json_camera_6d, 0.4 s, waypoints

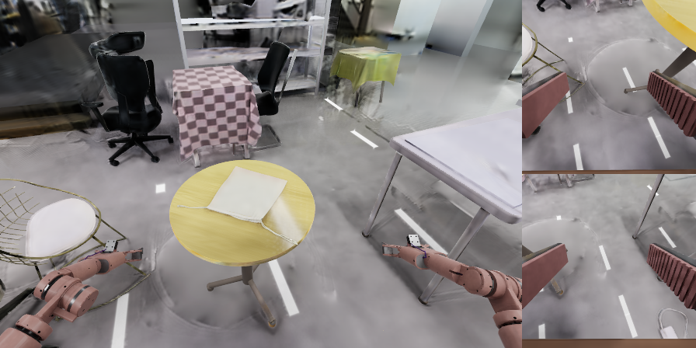R 460 244 855, 1 5 100, 100 -1 -1, 81. L -453 263 853, -2 9 100, 100 0 2, 81. Base. Camera 740, 0 -79 -61
{"right": {"position": [0.460, 0.244, 0.855], "rotation": [-0.009, -0.999, 0.051, 1.000, -0.010, -0.010], "gripper": 0.081}, "left": {"position": [-0.453, 0.263, 0.853], "rotation": [-0.002, -0.996, 0.087, 1.000, -0.001, 0.019], "gripper": 0.081}, "base": [0.000, 0.000, 0.000]}

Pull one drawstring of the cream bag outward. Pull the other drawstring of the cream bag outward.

{"right": {"position": [0.460, 0.244, 0.855], "rotation": [-0.009, -0.999, 0.052, 1.000, -0.009, -0.009], "gripper": 0.081}, "left": {"position": [-0.453, 0.264, 0.853], "rotation": [-0.002, -0.996, 0.089, 1.000, 0.000, 0.020], "gripper": 0.081}, "base": [0.018, 0.011, -0.006]}
